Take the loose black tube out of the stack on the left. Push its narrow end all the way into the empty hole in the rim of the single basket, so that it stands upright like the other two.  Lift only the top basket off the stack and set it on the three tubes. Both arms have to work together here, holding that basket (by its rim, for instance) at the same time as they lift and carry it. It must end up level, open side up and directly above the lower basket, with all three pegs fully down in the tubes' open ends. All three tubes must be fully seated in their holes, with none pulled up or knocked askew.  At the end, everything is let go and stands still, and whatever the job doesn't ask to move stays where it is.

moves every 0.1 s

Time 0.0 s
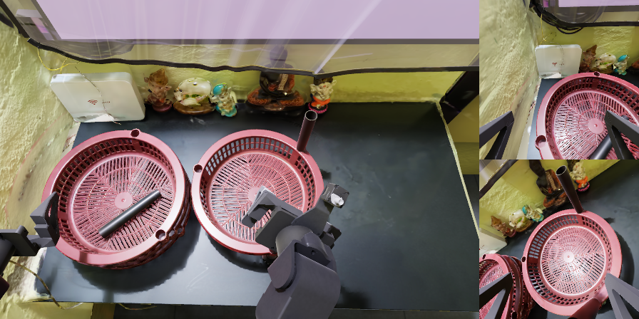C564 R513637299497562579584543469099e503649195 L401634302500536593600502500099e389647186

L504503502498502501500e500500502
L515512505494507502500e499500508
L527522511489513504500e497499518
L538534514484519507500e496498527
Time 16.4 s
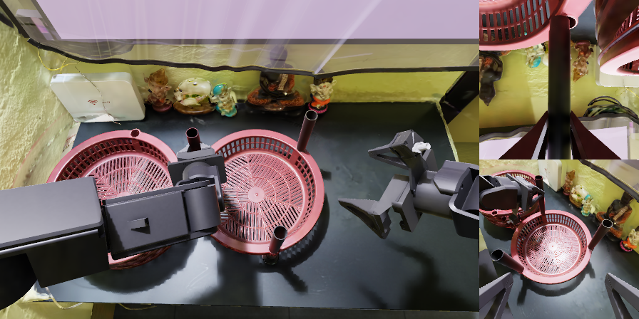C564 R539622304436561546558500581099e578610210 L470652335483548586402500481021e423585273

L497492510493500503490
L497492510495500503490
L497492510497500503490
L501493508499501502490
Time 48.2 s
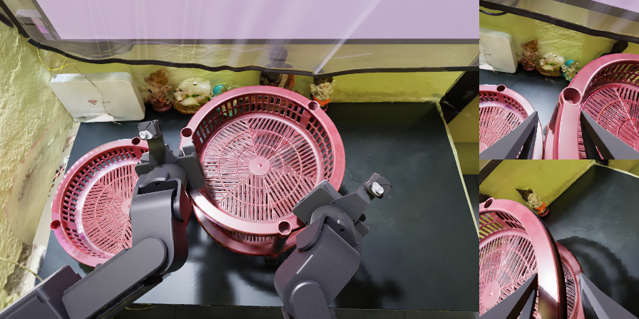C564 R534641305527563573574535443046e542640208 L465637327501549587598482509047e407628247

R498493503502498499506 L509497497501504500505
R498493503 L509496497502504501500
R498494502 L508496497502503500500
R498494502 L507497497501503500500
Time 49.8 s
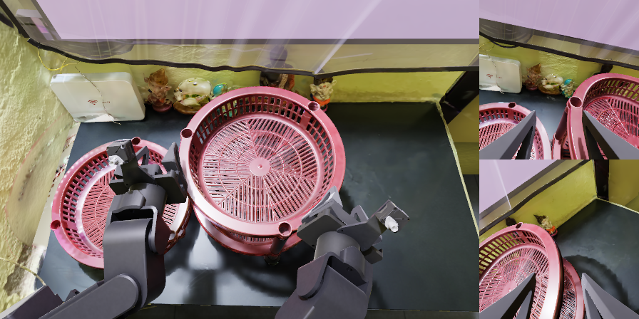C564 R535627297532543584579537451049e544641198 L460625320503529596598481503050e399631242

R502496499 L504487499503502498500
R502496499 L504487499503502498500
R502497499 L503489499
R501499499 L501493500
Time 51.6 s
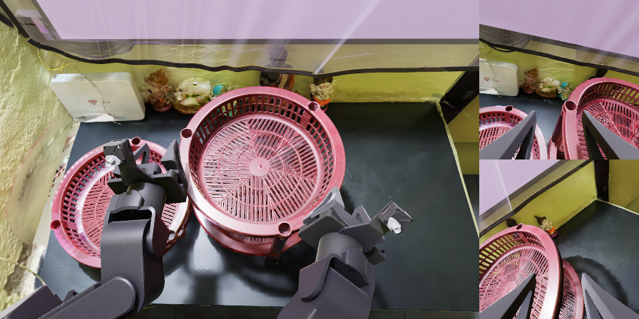C564 R536626297532543585579537451049e544641198 L461622319505527596598480501050e399631242

hold
hold
hold
hold
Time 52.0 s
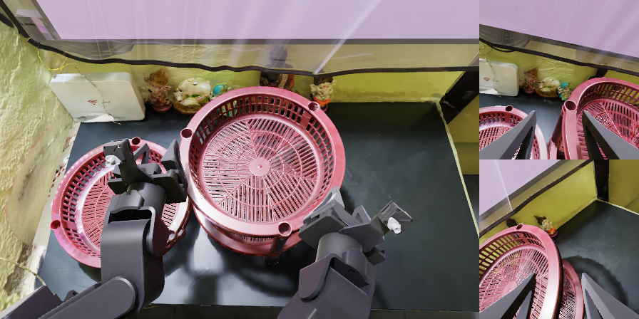C564 R536626297532543585579537451049e544641198 L461622319505527596598480501050e399631242

done
